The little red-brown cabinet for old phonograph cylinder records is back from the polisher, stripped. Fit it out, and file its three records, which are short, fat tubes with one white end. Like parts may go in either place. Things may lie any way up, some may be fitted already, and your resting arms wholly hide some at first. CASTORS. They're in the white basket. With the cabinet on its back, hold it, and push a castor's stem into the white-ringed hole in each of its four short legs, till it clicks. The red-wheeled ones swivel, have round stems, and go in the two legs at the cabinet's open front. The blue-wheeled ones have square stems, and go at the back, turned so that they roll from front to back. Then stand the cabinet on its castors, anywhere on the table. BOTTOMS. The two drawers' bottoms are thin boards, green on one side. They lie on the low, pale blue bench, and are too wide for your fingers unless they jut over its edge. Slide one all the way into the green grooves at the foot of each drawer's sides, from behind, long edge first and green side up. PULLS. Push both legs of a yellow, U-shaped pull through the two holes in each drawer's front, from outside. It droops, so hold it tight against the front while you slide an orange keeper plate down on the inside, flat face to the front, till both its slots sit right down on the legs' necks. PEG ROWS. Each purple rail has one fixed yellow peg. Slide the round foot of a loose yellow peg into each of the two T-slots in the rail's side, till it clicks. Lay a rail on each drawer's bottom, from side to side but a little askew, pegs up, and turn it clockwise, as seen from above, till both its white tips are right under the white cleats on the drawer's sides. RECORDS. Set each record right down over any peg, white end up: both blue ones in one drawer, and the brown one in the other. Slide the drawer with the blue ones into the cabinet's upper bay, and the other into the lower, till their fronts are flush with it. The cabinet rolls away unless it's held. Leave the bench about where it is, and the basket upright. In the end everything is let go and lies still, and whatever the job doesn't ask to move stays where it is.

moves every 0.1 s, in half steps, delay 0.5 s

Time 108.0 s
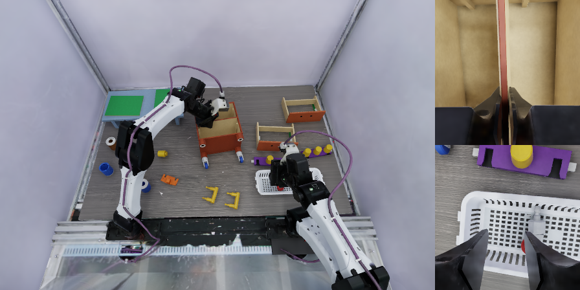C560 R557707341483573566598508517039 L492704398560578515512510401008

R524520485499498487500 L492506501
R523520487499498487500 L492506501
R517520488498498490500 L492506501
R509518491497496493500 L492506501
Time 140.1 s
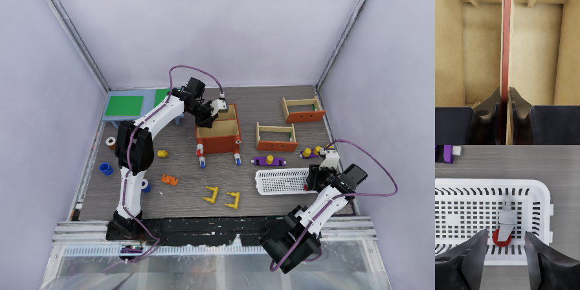C560 R594710337497572569600497507039 L492704398560579515509512401008

L496504502499492503493
L496506502499492503493
R505506506 L496504502499492503493
R508514514503500497500 L496504502499492503493
R512520521504500494500 L496506502499492503493
R517520528507500490500 L496506502499492503493
R516524530505502491500 L496504502499492503493
R516526530505502491500 L496504502499492503493
R512526526504502494500 L496506502499492503493
R513524523504500494500 L496506502499492503493
R515512518504502494500 L496506502499492503493
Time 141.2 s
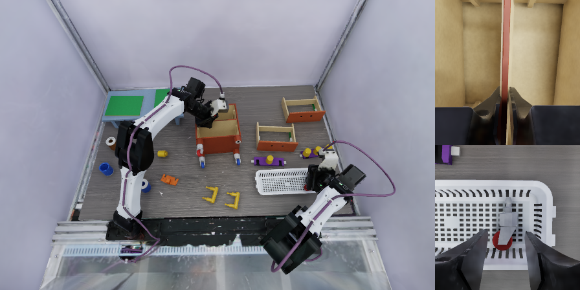C560 R593712338497572570600498507039 L492704398560579515509512401008

R511512515503500492500 L496506502499492503493
R510510513503500492500 L496506502499492503493
R507512510502498495500 L496506502499492503493
R507512506 L496506502499492503493
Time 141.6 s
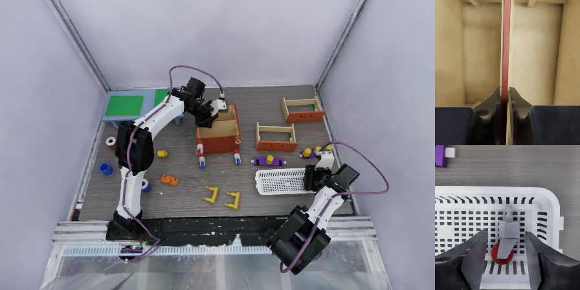C560 R593718341497572570600498507039 L492704398560579515509512401008

R506512504501500497500 L496506502499492503493
R503514503499500498500 L496504502499492503493
R503512503 L496504502499492503493
R504508505 L496504502499492503493
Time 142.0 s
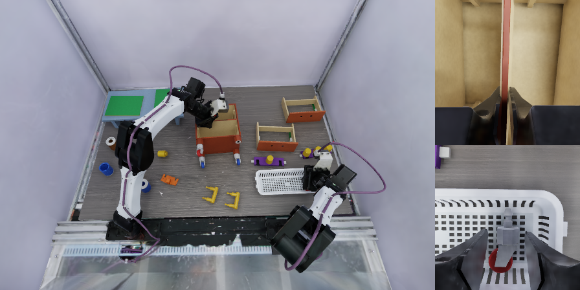C560 R593721342497571570600497507039 L492704398560579515509512401008

R506504504 L496506502497492503493
R507500506 L496506502499492503493
R507498506 L496504502499492503493
R507498506 L496506502499492503493
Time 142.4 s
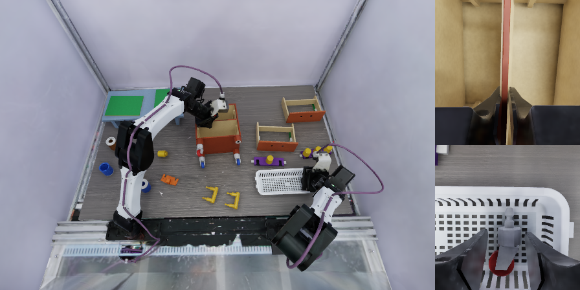C560 R593723341496572569600498507039 L492704398560579515509512401008

R506498504 L496506502499492503493
R504498505 L496504502499492503493
R503498503 L496506502499492503493
L496506502499492503493
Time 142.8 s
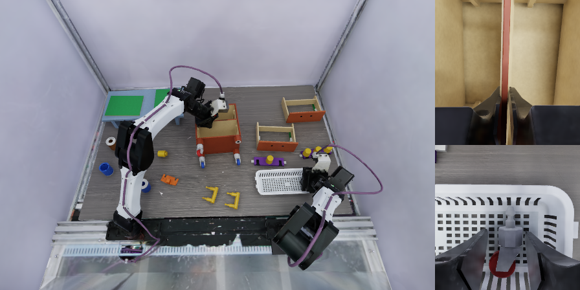C560 R593724341496572569600499507039 L492704398560579515509512401008

L496504502499492503493
L496506502499492503493
L496504502499492503493
L496506502499492503493
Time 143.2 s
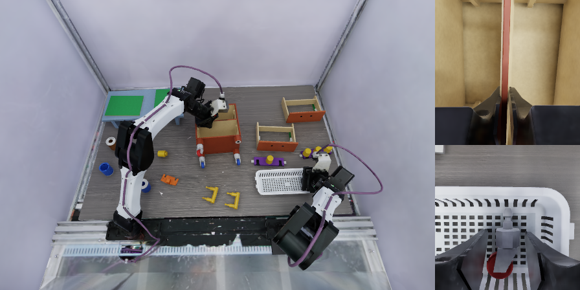C560 R593724342497572570600497507039 L492704398560579515509512401008

L496506502499492503493
R500500500500498500461 L496506502499492503493
R500500500500498500461 L496504502499492503493
R500500500500498500475 L496506502499492503493
R500498500500498500477 L496504502499492503493
R500500500500498500477 L496506502499492503493
R500500500500498500477 L496504502499492503493
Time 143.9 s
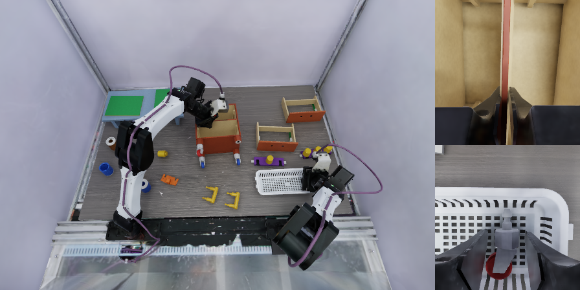C560 R593724342497572570600497507032 L492704398560579515509512401008

R493476494495500504490 L496506502499492503493
R485452487493500508490 L496506502497492503493
R486426484491502509490 L496504502499492503493
R489412485493504508490 L496504502499492503493
R484416494495510504490 L496504502499492503493
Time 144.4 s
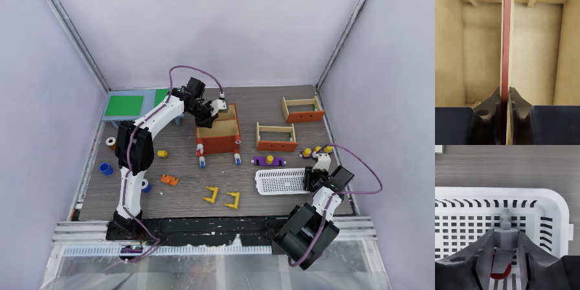C560 R593724342497572570600496507023 L492704398560579515509512401008

R476426500495514504490 L496504502499492503493
R449450508495518504490 L496506502499492503493
R430462516497522503490 L496506502499492503493
R437476515499526503490 L496506502499492503493
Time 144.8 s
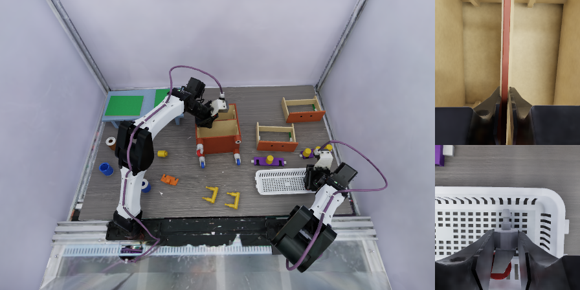C560 R593717341496573568600499508023 L492704398560579515509512401008

R443480519502532504490 L496504502499492503493
R451480522503536503490 L496504502499492503493
R451480529507536501490 L496506502499492503493
R445470534513528501490 L496506502499492503493
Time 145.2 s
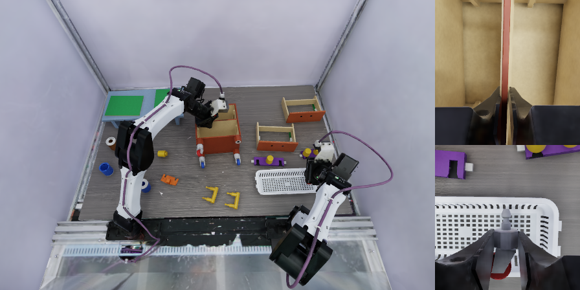C560 R588707343496573568600497508023 L492704398560579515509512401008

R447464539516528502490 L496504502499492503493
R445458544519524503490 L496506502499492503493
R461456544520522504490 L496506502499492503493
R456456544520520504490 L496506502499492503493
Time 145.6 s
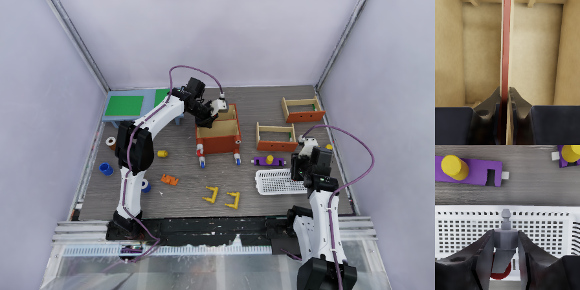C560 R574705345496575566600498508023 L492704398560579515509512401008

R446456542520518504490 L496506502499492503493
R427456542518512505490 L496504502499492503493
R442460537518510505490 L496504502499492503493
R447460539518514505490 L496506502499492503493
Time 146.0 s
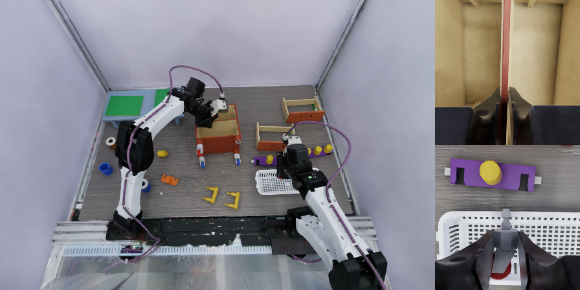C560 R561704347496575566600497509023 L492704398560579515509512401008

R443460539516514506490 L496506502499492503493
R421454540516510506490 L496504502499492503493
R411456540516508506490 L496506502499492503493
R414462539513508505490 L496504502499492503493
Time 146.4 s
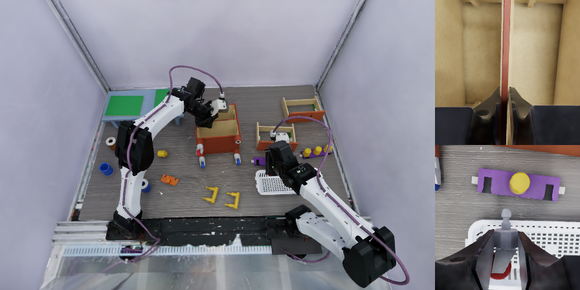C560 R551703350496575566599496511023 L492704398560579515509512401008

R422462535514510507490 L496506502499492503493
R448460535517512508490 L496506502499492503493
R456462533516510506490 L496506502499492503493
R463464530515508504490 L496504502499492503493
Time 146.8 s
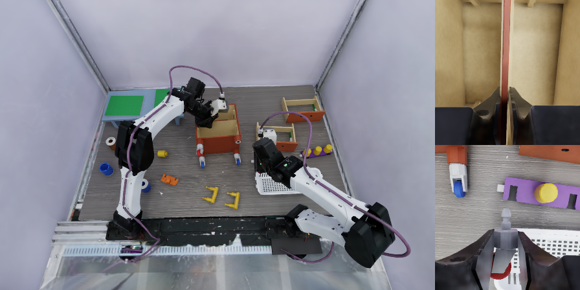C560 R540702353495576565599496513023 L492704398560579515509512401008

R457464531513506505490 L496506502499492503493
R461468526513504505490 L496506502499492503493
R476470530513508505490 L496506502499492503493
R489470534513510505490 L496506502499492503493
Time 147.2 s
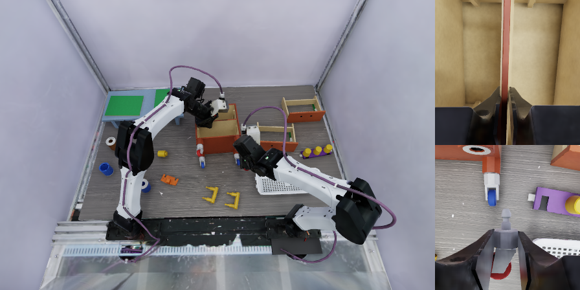C560 R528701355493576564599495516023 L492704398560579515509512401008

R493470538513510505490 L496506502499492503493
R497470541513510505490 L496506502499492503493
R498470540512510503490 L496504502499492503493
R501470541512510503490 L496506502499492503493
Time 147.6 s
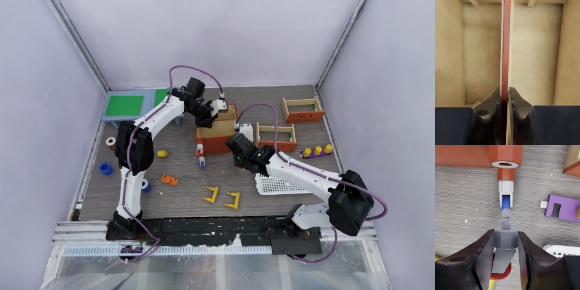C560 R522700357492576564598495518024 L492704398560579515509512401008

R499470538512508503490 L496504502499492503493
R501472530512508503490 L496504502499492503493
R500472524511506504490 L496506502499492503493
R498472521511506504490 L496506502499492503493
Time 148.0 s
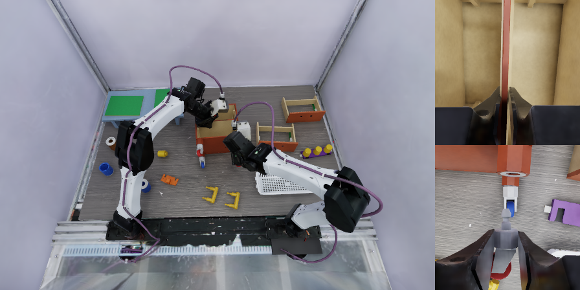C560 R521700359492576565598495517024 L492704398560579515509512401008

R498472521511506504490 L496506502499492503493
R500474520511506504490 L496506502499492503493
R501478517511506504490 L496504502499492503493
R504484514507506501490 L496506502499494503493
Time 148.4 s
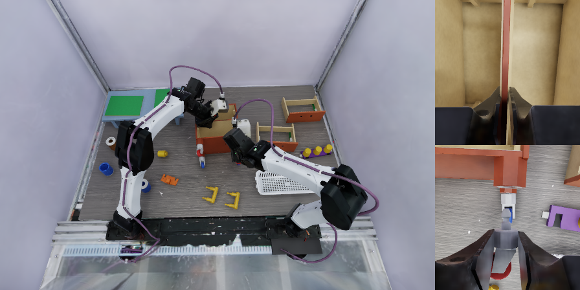C560 R521700362494576565599495516024 L492704398560579515509512401008

R504488509507504501490 L496506502499492503493
R502490505 L496504502499492503493
R503496501 L496504502499492503493
L496504502499492503493
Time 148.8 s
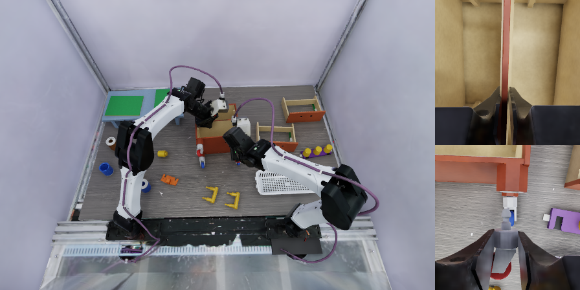C560 R520698363493575566599496515024 L492704398560579515509512401008

L496506502499492503493
R503500497 L496504502499492503493
R502500495 L496506502499492503493
R503502497 L496504502499492503493
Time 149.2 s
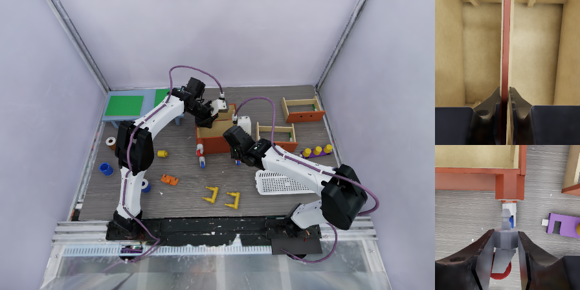C560 R520697364494572569599496514024 L492704398560579515509512401008

R503504497 L496504502499492503493
R503508497 L496506502499492503493
R503508497 L496506502499492503493
R501508497 L496506502499492503493
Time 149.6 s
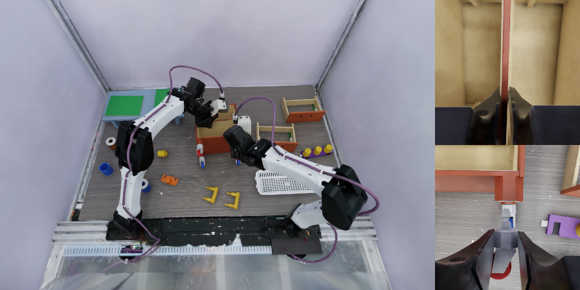C560 R520696364494572569599496513024 L492704398560579515509512401008

R501506497 L496506502499492503493
R499504498 L496504502499492503493
L496506502499492503493
L496504502499492503493
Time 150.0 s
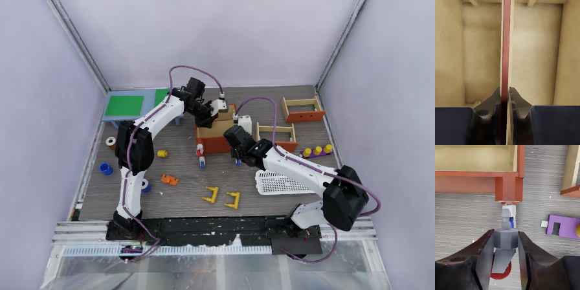C560 R520696364493571570599497513024 L492704398560579515509512401008

L496506502499492503493
R499502503 L496504502499492503493
R498504505 L496504502499492503493
R499506507 L496506502499492503493
R500508509 L496504502499492503493
R499508507 L496504502499492503493
R500510504 L496506502499492503493
R496510502 L496504502499492503493
R496510500 L496506502499492503493
R493510503 L496504502499492503493
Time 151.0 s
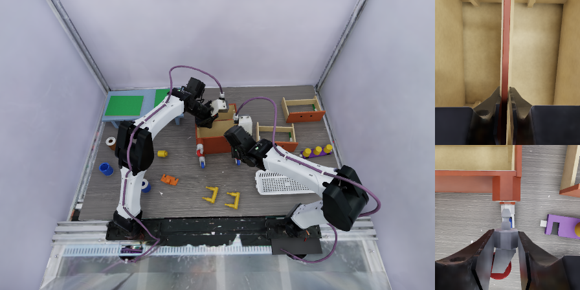C560 R521696365494571570599496512024 L492704398560579515509512401008

R493508508 L496506502499492503493
R494508511 L496506502499492503493
R495506513 L496506502499492503493
R492502510 L496506502499492503493
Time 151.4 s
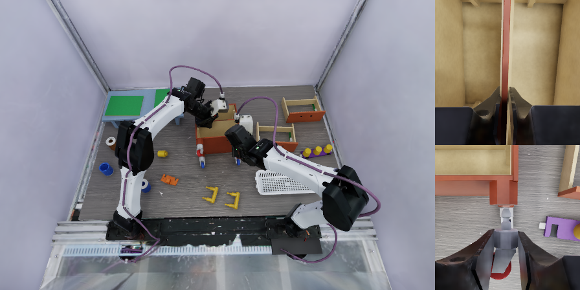C560 R521696365494571570599497512024 L492704398560579515509512401008

R488500508 L496506502499492503493
R487498506 L496506502499492503493
R487498506 L496506502499492503493
R487496506 L496504502499492503493
R487498506 L496504502499492503493
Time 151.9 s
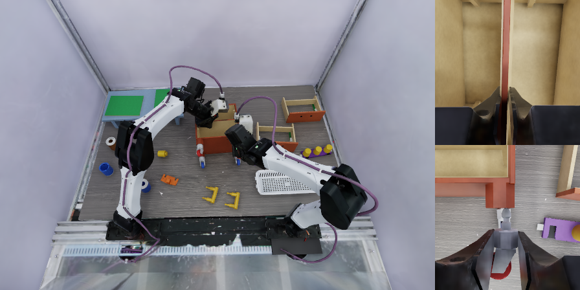C560 R522697366495572570599495512024 L492704398560579515509512401008

R490496507 L496506502499492503493
R492492506 L496506502499492503493
R494490505 L496506502499492503493
R494488507 L496506502499492503493
R494490507 L496506502499492503493
R496490506 L496504502499492503493
